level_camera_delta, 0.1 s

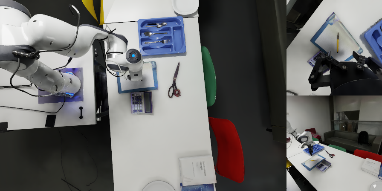R -43 1001 221, -1 100 0, 60 1 80, 87. Camera 1136, 1 100 6, 100 -1 0

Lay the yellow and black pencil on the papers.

R502499500500500500499
